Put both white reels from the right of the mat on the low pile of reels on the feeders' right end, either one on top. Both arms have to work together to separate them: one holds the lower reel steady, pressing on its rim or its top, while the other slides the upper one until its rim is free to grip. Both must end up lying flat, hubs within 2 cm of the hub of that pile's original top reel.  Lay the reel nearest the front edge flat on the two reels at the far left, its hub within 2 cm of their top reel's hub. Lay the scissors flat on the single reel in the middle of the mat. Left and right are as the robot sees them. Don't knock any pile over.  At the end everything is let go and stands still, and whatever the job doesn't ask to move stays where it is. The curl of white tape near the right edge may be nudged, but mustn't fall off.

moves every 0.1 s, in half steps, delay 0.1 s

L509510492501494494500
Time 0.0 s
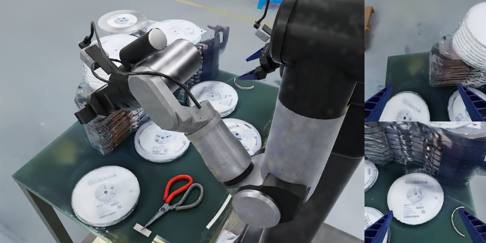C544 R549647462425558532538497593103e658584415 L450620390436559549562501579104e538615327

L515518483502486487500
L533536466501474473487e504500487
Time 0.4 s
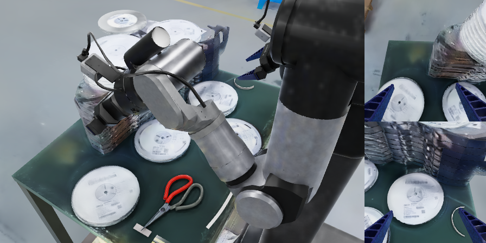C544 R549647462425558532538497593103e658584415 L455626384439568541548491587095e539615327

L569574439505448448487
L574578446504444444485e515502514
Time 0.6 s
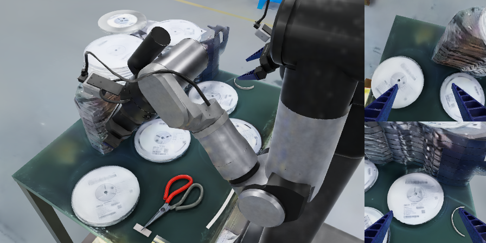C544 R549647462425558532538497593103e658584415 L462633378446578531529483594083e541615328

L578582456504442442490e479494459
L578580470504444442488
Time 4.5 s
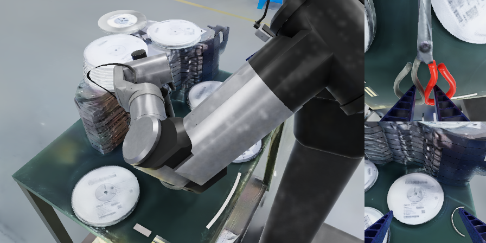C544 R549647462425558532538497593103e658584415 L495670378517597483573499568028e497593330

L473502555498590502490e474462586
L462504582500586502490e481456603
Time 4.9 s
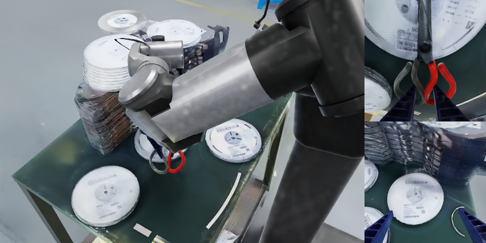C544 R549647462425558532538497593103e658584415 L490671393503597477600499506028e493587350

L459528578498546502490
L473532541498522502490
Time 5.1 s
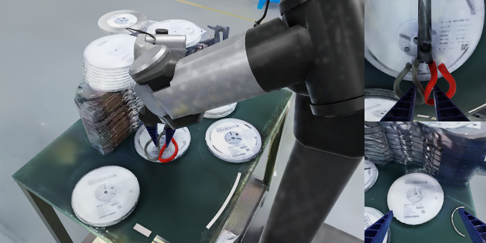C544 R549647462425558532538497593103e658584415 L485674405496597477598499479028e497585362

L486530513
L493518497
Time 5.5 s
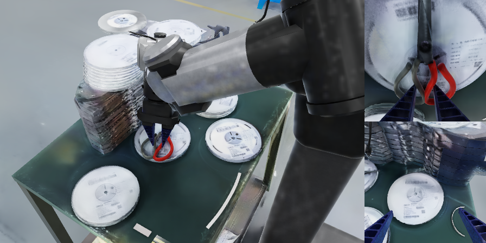C544 R549647462425558532538497593103e658584415 L484678406495597477598500478028e500585367

hold
hold
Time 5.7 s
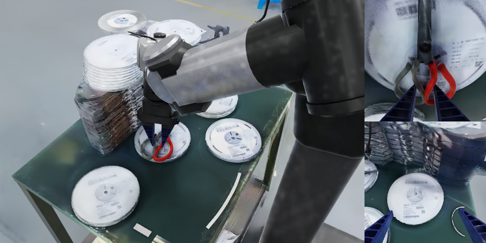C544 R549647462425558532538497593103e658584415 L484678406495597476598500478028e500585368

hold
hold
L500502500500500500518
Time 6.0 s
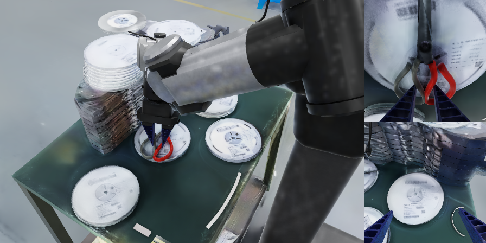C544 R549647462425558532538497593103e658584415 L484678406495597476598500478028e501585368

L500502500500500500518
L500494500500500500512
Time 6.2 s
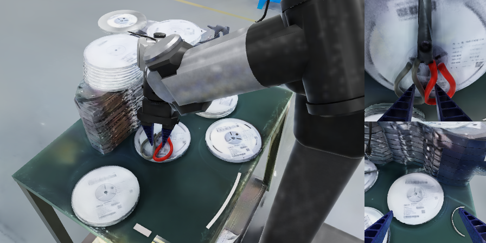C544 R549647462425558532538497593103e658584415 L483678406495597476598500478038e500585368

L500486500
R500506500492504503500 L513458514510496498506
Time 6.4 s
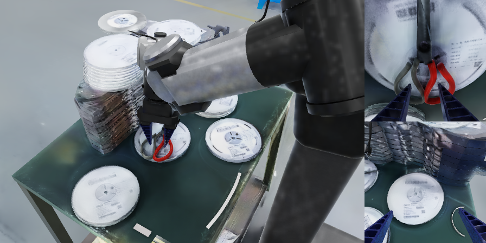C544 R549647462425558532538497593103e658584415 L483677407494597476597500478044e499584366

R500510500483508505500 L526434530519492495506
R502522502467514510487 L550448564539486489518
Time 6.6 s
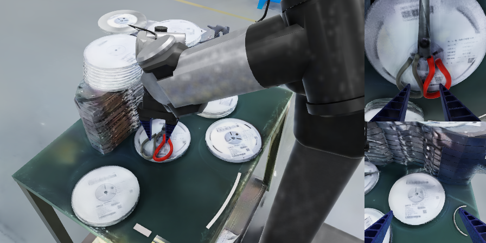C544 R549648462425558531540502592103e658584416 L485672409496598481598500480048e497583364

R503530504456520514487 L570470589552480487515
R505538507446524518482 L577480594556480484520
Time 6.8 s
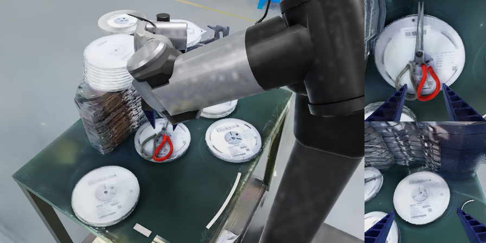C544 R548650461424559527545518588094e659584420 L491667417500600497599499487060e494584358

R505542507439528521488 L572482597556480484514
R508546509436528517482 L566490598554480484517
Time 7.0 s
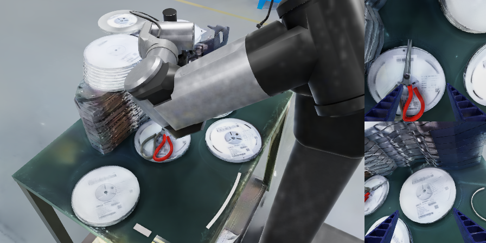C544 R549654462422558521551541576082e660584426 L498665428505598519600496494073e495587353

R505546505436528517487 L560496601552480485511
R505546503438528519482 L555506606548480485512
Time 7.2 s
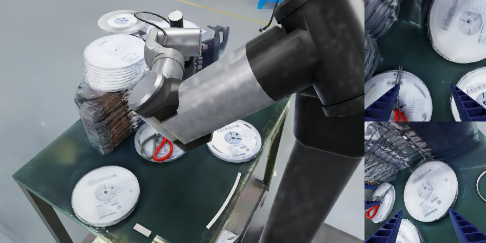C544 R549658462419557516554562557071e660582436 L504663439508592539600492500084e498592349

R509550503436528519488 L549514607546480486508
R511548502444524516485 L540520601542480486509
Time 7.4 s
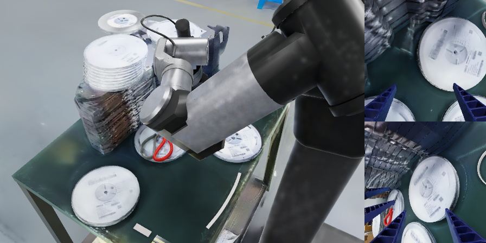C544 R548663463415552511553581527056e656579456 L511664454509580560599485506093e504599349

R512544500449520513490 L533522596540482487505
R508532497465512508492 L524518569529486491505
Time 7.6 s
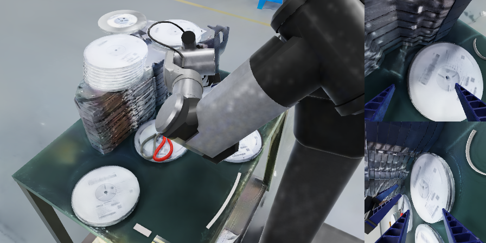C544 R549666463414549509550586510049e651577466 L514665462508572569598481509097e509602350

R504520499479506506500 L513518540517490493500
R502510502490504504500 L505510517508496497500
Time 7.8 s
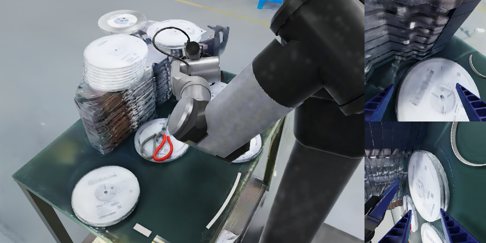C544 R550669463412548507548588498045e647578470 L516666469507564576597477511099e514604352

R502506502 L500506500
hold
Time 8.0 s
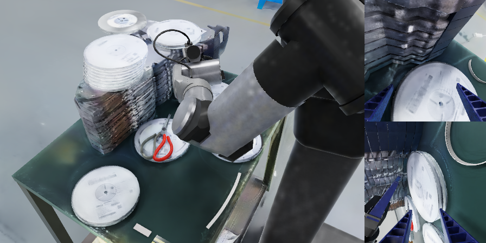C544 R550670463412547507547588495044e646579471 L517667470507563578596476511100e515605353

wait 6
R496510499 L498516488
R492520499 L496530476
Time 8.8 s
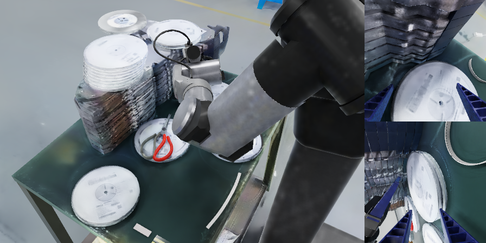C544 R550670463412547507547588495044e646579471 L517667470507563577596476511100e515605352

R484528499 L498540476
R480532501 L500538486
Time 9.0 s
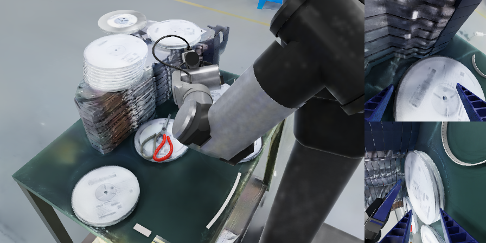C544 R549673463412547507547588495044e644582470 L516671467506563577596476511100e515605351

R482520501 L501522494
R486510502 L504506499e488492502
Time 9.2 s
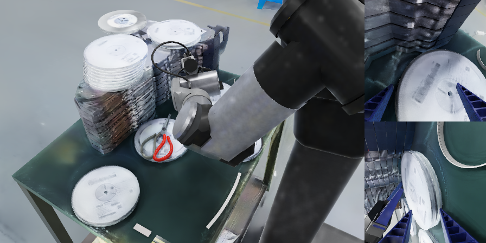C544 R546676463412547507547588495044e642585469 L515675466506563577596476512100e515605351

R492502501 L515498503e490494504
R494500501 L517500503
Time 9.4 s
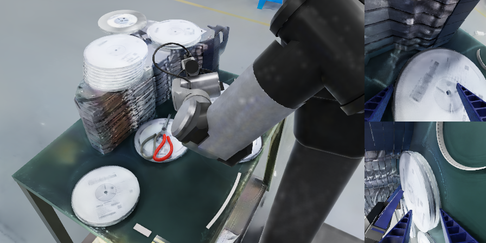C544 R546676463412547507547588495044e642585469 L516675466506563577596476512100e515605351

R496498501 L525498504
R494498501 L529498505
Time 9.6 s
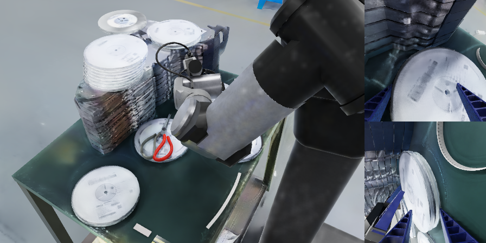C544 R546676463412547507547588496044e642586469 L518675466506563577597477512100e515605351

R494498501 L531498505
R494498501 L529498503
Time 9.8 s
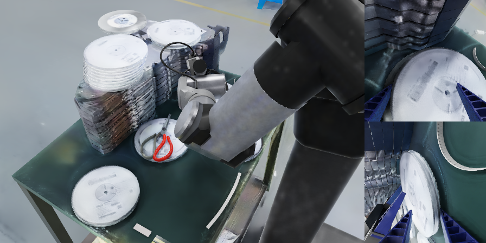C544 R545677463412547507547588495044e642586469 L521675466506563577597477512100e517606351

R494498501 L529500503e502502502
R494498501 L529498505e501500504
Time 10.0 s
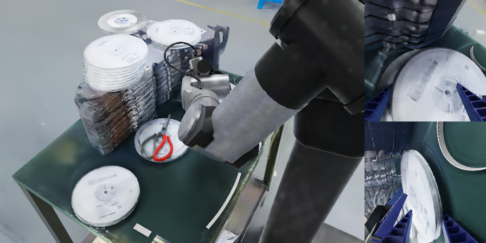C544 R545677463412547507547588495044e642586469 L522675466506563577596476512101e518607351

R494498501 L519500503
R496496503 L511500502
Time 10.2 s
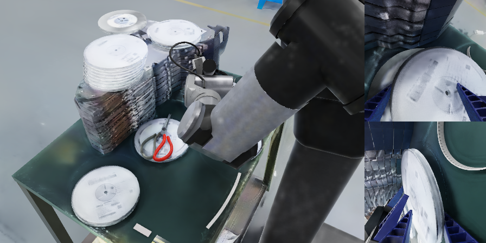C544 R545677463412547507547588495043e642586469 L524675467506563577596477512101e518607351

R496498503 L509498503
R496498503 L509498503
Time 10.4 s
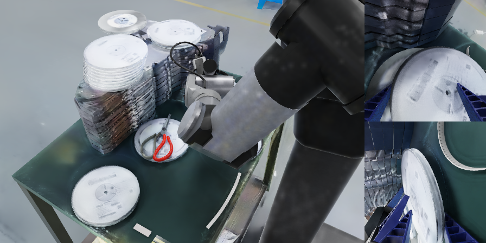C544 R545677463412547507547588495043e641586469 L525675467506563577596476512101e518607351

R496498503 L507498503
R498498502 L506498501
L504500501
hold
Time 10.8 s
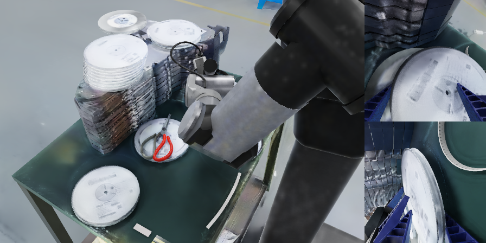C544 R545677463412547507547588495043e641586469 L525675467506563577596476512101e518607351

hold
hold
R502494500501500506492 L499484496
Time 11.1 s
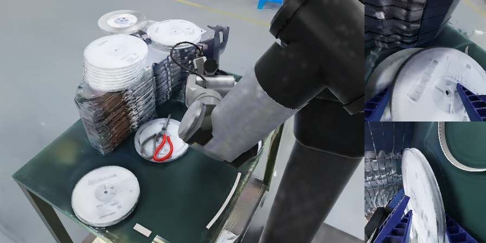C544 R545676463412547507547588495043e641586469 L525675467506563577596476512101e518607351

R504488499502500512492 L497470494
R510488496503498518482 L481450475
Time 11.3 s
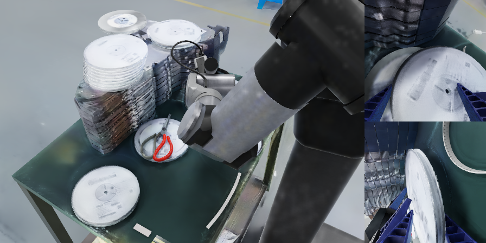C544 R544675464410544508544590496038e641586469 L526673466507563577596475511101e517607350

R511484496502498522486 L470438455
R511486496501500520479 L453452429
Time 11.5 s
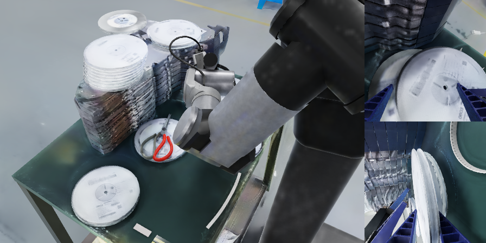C544 R545672464407536507536593497026e640587469 L524667463507563577596476511101e514606345

R510484496501500520485 L446470412
R514458487500506514485 L443484404
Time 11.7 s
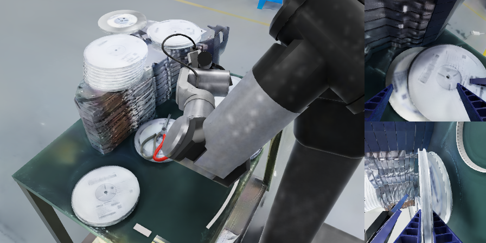C544 R545669463404526508525597497011e640589467 L518663452507563577596475511101e509604334

R521436480501512506489 L448480414
R515400479499514506489 L461484438
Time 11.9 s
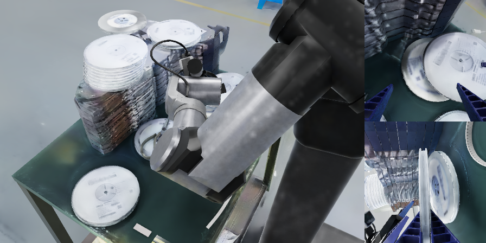C544 R547663462404523512523597498011e644586466 L513661443507563577596475511101e505601326

R506382487499516506489 L473490460
R500374488499516506490 L487494482
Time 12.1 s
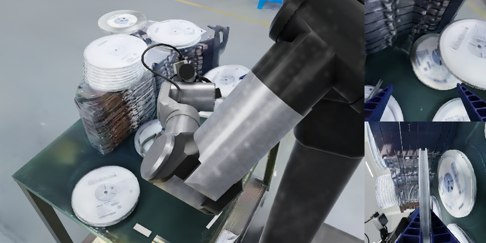C544 R548651461404521518521598497011e651580464 L510660438507563577596475511101e504599321

R502376487499516506490 L491498494
R493378495499518506490 L496498501
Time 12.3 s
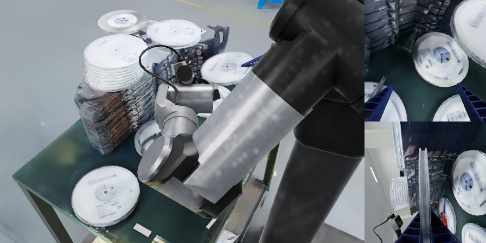C544 R548638460405519524519598497011e656574462 L510660438507563577596475511101e503598320

R482380501499518504490 L494500499
R450406527499516504490 L496500499
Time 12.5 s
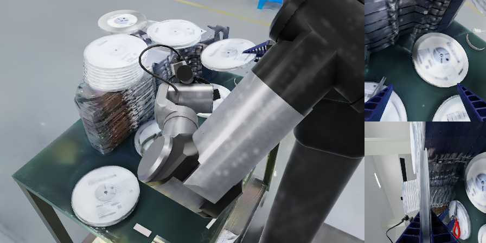C544 R547629460406518529518598496011e659570460 L510660438507563577596475511101e503598320

R423436550498516502490 L496500499
R407466563498516502490
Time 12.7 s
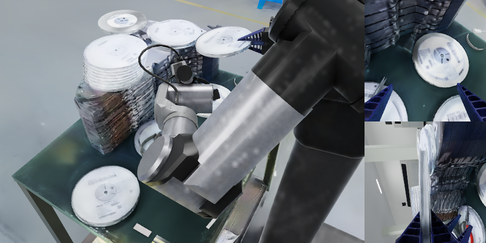C544 R541621464408518535518598494011e660571456 L509660438507563577596476511101e503598320

R400484566498512502490
R398496569500510502490
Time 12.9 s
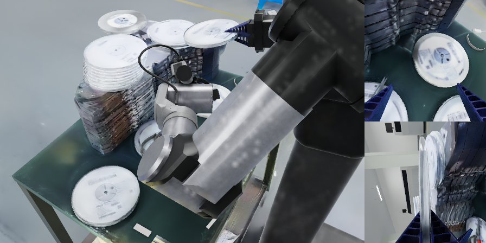C544 R531619471410519540517598492011e657579454 L509660438507563577596476511101e503598320

R398498569500510502490
R402506564500510500490
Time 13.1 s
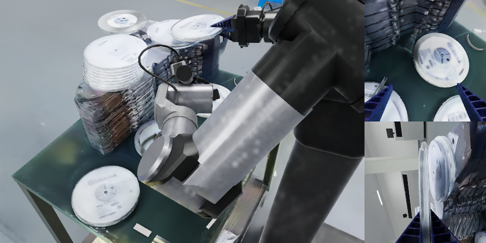C544 R521619479412519544517598492011e648587458 L509660438507563577596476511101e503598320

R403508562500508500490
R434516540
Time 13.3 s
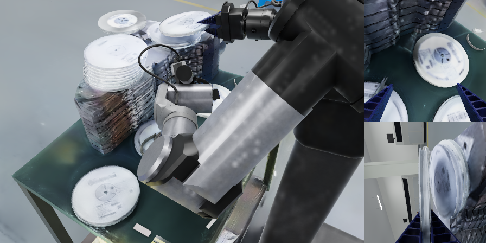C544 R508620488414519548517598490011e637593464 L509660438507563577596476511101e503598320

R463522521
R487522504
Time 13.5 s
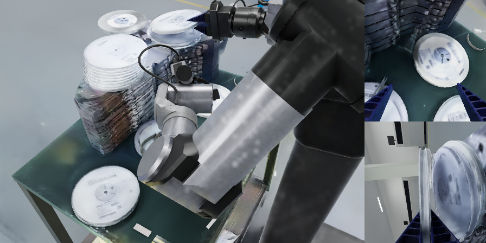C544 R504621490414519548516598491011e632595466 L509660438507563577596476511101e503598320

R496508499
R499502496
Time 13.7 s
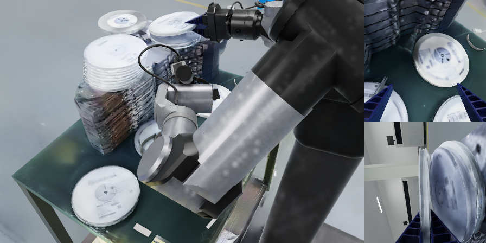C544 R503623491415519548516598490011e631596466 L509660438507563577596476511101e503598320

R499502496
R499502496
R499502496
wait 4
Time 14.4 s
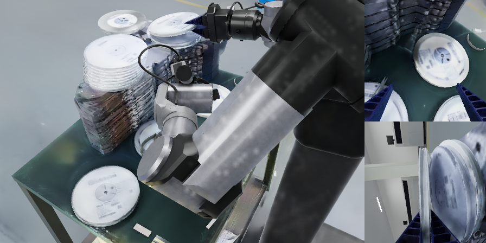C544 R503623491414519548516598490011e631596466 L509660438507563577596476511101e503598321

R500508502499500496514 L503506516500502502500
R499514506497502494505 L506512533500504502500
R499512506491502481519 L516520568501512506500
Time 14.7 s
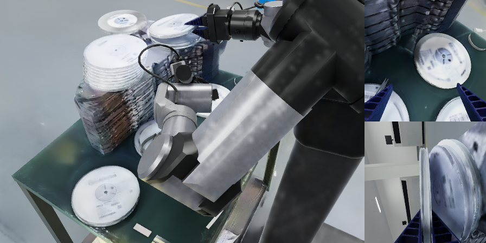C544 R503624491415521548518598489016e630596467 L509661440507563577597477511101e503599323

R501512504482500469514 L520528592501516508500
R514498487489498482509 L523532608502518510500
